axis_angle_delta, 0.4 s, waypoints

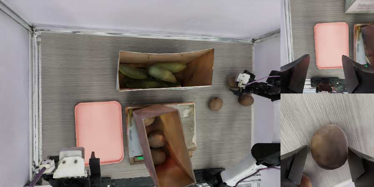R 498 -451 30, 31 42 -85, 92 -35 17, 76. L 285 289 380, 66 0 -75, 0 -100 0, 65. Camera 455 204 852, -1 -17 -99, 0 -99 17

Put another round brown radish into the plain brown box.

right position: 0.2 -0.2 0.4; rotation: -0.35 -0.94 -0.03 0.9; gripper: 2.5
left gripper: 6.5
